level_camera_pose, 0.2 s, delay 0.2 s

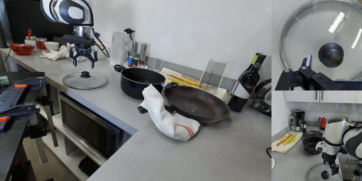R -262 253 738, -2 100 -1, -100 -2 1, 88. Camera 342, 6 43 90, 99 -13 0
R435563434498600499400498501088

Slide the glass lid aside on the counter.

R435566438500600500400500501088
